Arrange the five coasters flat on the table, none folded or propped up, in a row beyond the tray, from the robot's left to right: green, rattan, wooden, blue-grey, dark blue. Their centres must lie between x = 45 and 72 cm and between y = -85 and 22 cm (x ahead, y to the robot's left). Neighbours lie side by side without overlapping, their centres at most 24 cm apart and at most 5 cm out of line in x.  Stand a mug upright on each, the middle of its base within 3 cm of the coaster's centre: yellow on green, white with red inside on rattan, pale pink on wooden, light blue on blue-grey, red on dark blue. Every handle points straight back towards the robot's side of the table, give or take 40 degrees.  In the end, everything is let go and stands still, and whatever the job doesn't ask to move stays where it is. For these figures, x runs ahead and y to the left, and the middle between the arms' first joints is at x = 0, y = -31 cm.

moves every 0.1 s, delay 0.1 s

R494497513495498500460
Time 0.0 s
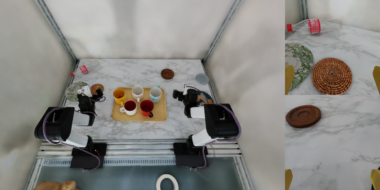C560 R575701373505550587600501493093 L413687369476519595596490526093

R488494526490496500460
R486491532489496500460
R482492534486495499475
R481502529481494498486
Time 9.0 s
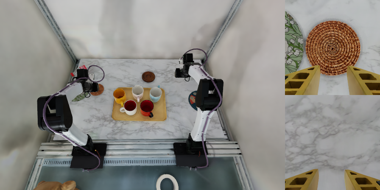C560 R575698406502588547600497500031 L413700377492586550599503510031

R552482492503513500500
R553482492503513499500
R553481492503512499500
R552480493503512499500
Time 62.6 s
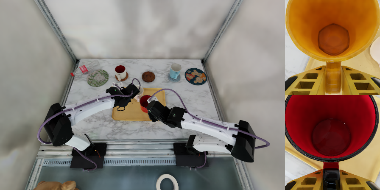C560 R516685326474581552587497549014 L466683349475580555594505535015

L500502501
L501502500
L501502500
L501502500
L500502501
L501502500
L501502500
L501502500
L500502500
R512500508500502501490 L491502512500502499490
R525500516500503502490 L482501523501504498490
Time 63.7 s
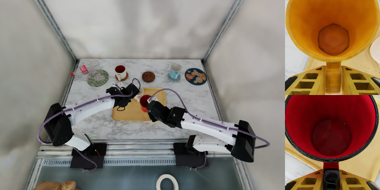C560 R516685326475581552587496549014 L466683349475580555594505535015

R528500516500503502490 L480501525501505497490
R533501515499502502490 L478500526501509497490
R531504510498498502490 L482495527502513495490
R532507511497498502490 L484490531504514493490
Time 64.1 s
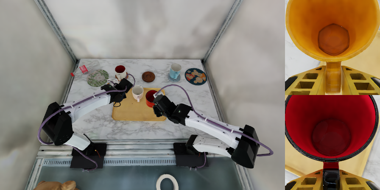C560 R525683334478580556592497540014 L457685357474580554593506536015

R533507511498497502490 L483488534505515493490
R530506511498496503490 L485488535505516494490
R528505510498495503490 L487487535506517494490
R526504511499495504490 L488487536507518494490
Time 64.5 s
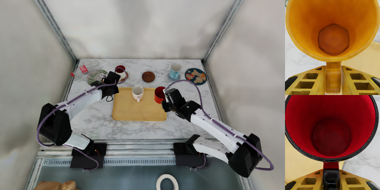C560 R539683341483580557594497533014 L446685366478580555595504531015

R525503512499494505490 L489486538507518494490
R524502513500494505490 L489487540508518494490
R522502515500494505490 L489487542508518494490
R520502517501493505490 L490484546509519494490
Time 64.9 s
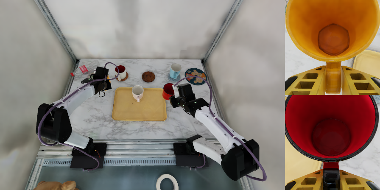C560 R552683347487581557596497527014 L435685374483581556597504525015

R518502520501493506490 L492478549511519493490
R518498523502494506490 L491474552513519493490
R517492528504494507490 L491473552514520494490
R515488531505494507490 L490474551513519494490
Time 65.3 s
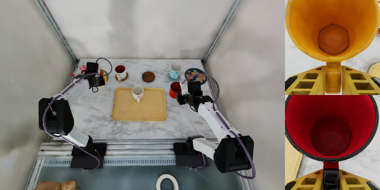C560 R564687353489583555597497523014 L425687383488582556598502518015

R516488533506495507490 L490475550513519495490
R516489532505495507490 L489474550513520495490
R516491531505495507490 L489474548513520495490
R517491532505496506490 L492483543513519495490
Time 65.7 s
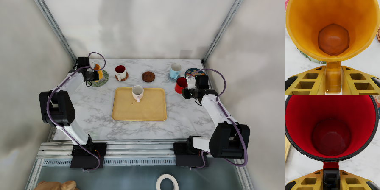C560 R574686362491582556598498518014 L415686394492581558599502510015

R517491533505496506490 L495492538512518495490
R517491534505496506490 L499500534511517494490
R517491535505496507490 L506501531512516494490
R517491535505497507490 L510497528513514494490
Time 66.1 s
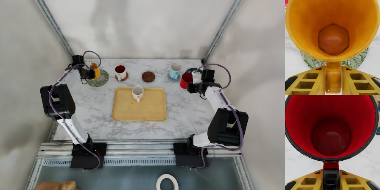C560 R585686372494582556599498514014 L408692400497582557600501504015

R516492535505497507490 L514492525515512495490
R516492535505497506490 L515494523515511495490
R517493536505498506490 L515501520514511495490
R517493535505498506490 L516508516511510494490
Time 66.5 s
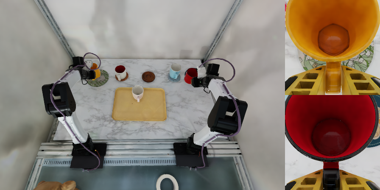C560 R594686383497582558600498509014 L407695403498580560600501502015

R518494535504498506490 L516513508506510493490
R518494534504498506490 L517514501502509493490
R518495533503499507490 L517514497500509492490
R517501530502499507490 L517519492497509492490
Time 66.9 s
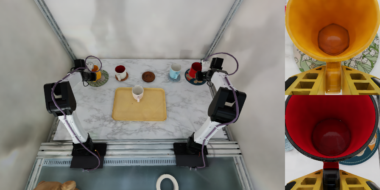C560 R604684396500580561600496504014 L407700403498580559600501501015

R517507528500499507490 L517525488495508492490
R514512523499499508490 L518529485493508491490
R507521513498498508490 L518529485493508491532
R500528504498498508490 L518528485493508491532
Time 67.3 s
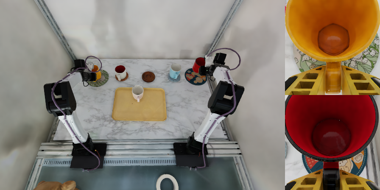C560 R612686407503578563600495501014 L407700403498580560600502501018

R495529499498497508490 L518522484493508491523
R493527499500497507490 L517512486494508491500
R493527499501497507490 L517498485495508492500
R493529498501497507490 L517484484495508492500
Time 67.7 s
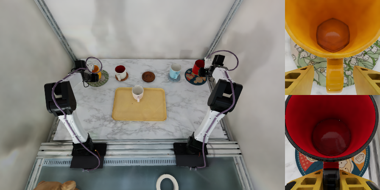C560 R613692408503580560600496500014 L407702401498582557600501501045

R492531496499497507490 L517469485497508492500
R491532492498497508490 L516453488500508492500
R490534485494498509490 L528452485503507493500
R488536479490498509490 L540460479503506493500
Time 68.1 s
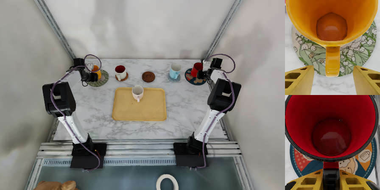C560 R613699407502581559600497500014 L408696398499584554600501501045

R488535477489499510490 L545475474501506493500
R488532476489499509490 L552491470499505493500
R488535474488499509490 L552502467498503493500
R488537473487499510490 L549504468498501494500
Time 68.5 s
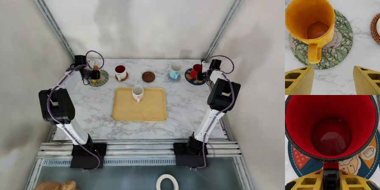C560 R613702406502582557600498500014 L418686394500581558600501498045

R487533473487499510533 L548499472500501494500
R487529472488498510533 L547493476503500494500
R487526472488499510524 L546493477504499494500
R487513470488499510500 L546494476504499495500
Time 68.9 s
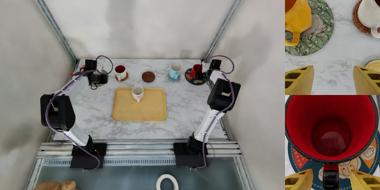C560 R613702406502582557600498500045 L431686386499582557600502499045

R487500468488499510500 L546496476503499495500
R487488467488499510500 L543496477503499495500
R488473469491500509500 L543497476503498495500
R489460472494502508500 L542497475503498495500
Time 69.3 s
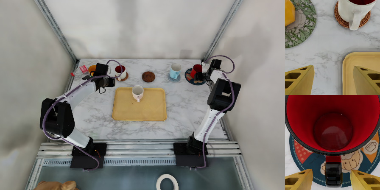C560 R612701404501584554600499500045 L445684380498580560600503500045

R489459472495503507500 L541498475502498495500
R488462472496507506500 L540498475502498496500
R487467472496511506500 L538499474501497496500
R485470473497514505500 L538500473500497497500
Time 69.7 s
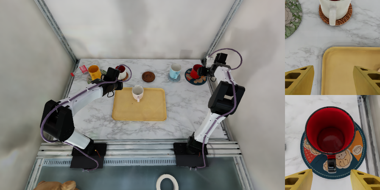C560 R613684404505581559600498494045 L459683374496577564600503501045

R485470474498516503500 L537500472500497497500
R483477476497513503500 L536500472499497498500
R484485477496511503500 L537499473499497498500
R488494477494510503500 L537500476498497498500
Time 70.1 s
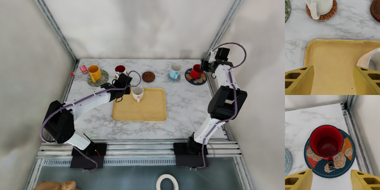C560 R612670402517575564598496479045 L471680367495574567600503503045

R490504478492507504500 L535506476497497500500
R489508479491503505500 L530510477496497501500
R489509480492501506500 L524511478495497502500
R489509481492499506500 L519510481495497501500
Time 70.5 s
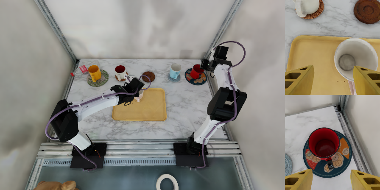C560 R612667402523574563596495471045 L484678362495571570600502505045

R488509481492499505500 L513510484495498501500
R488509481492498505500 L510511485495499502500
R489509483493498505500 L509512486495499502500
R490509486494498504500 L509512487494500502500
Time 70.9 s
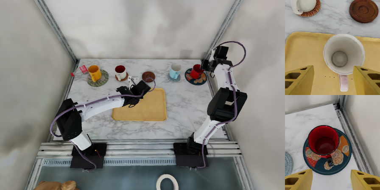C560 R612667400523575562595495470045 L489677359492570571600502509045

R491511490495498504500 L509512487494501502500
R493512493495498503500 L508512488494501502500
R494511495496498503500 L508513487494501503500
R496509497498499502500 L508513487494501503500
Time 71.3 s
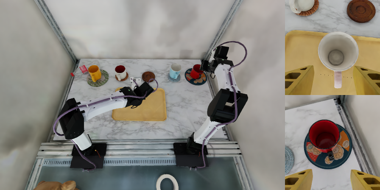C560 R611667397521578559596496471045 L492677358492569571599502510045

R498507499 L505513489494501503500
R499504500 L501513490494502503500
R500499502 L500513491493502502500
R501497503 L500514491493502502500
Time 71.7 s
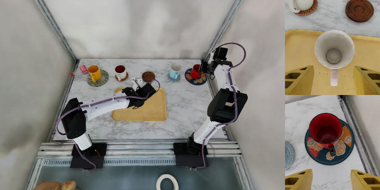C560 R609670396519580557596497472045 L493677357491569572599502510045

R501497503 L500514491493502502500
R501497503 L500513492493502502500
R501497503 L501513492494502502500
R501497503 L502511493495502501500
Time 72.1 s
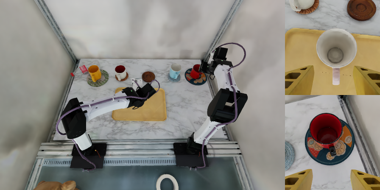C560 R609670396519580557596497472045 L493678356490570571599504511045

R501497503 L503507495496502500500
R501497503 L502504496497502499500
R501498502 L501502498
R501498502
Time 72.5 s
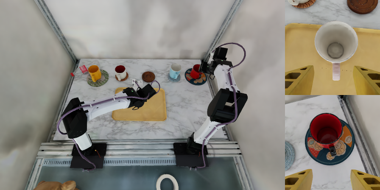C560 R609670396519580557596497472045 L493680355490573568599505509045

R501498502
R501498502
R501499501
hold
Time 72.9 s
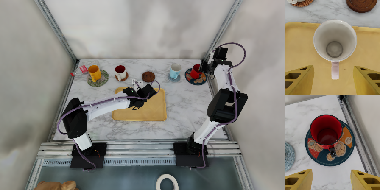C560 R609669396520579558596497472045 L493680354491573567600504508045

hold
hold
hold
L501514498501499501500
L503529494501498501500
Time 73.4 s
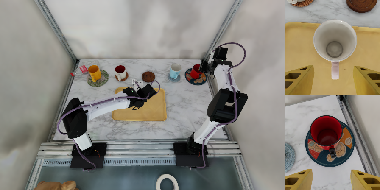C560 R610669397520579558596497472045 L493680354491574567600504508045

L504532494
L506538498502497500500
L507539503503495498500
L505532505504495498500
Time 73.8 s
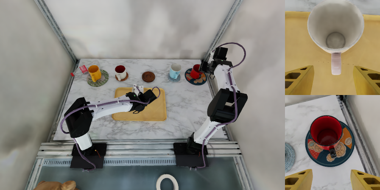C560 R610669397520579558596497472045 L494690351489575565599507508045

L504525510504496498500
L503517515504497497500
L502510514505497497500
L501507510504498499500
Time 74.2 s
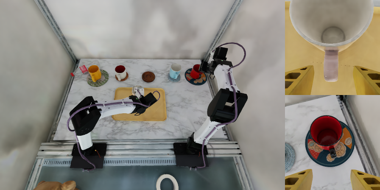C560 R610669397520579558596497472045 L495698353490575566599505510045

L498505507503498500500
L497504506502498501500
L496504506502498502500
L496505506502498502500
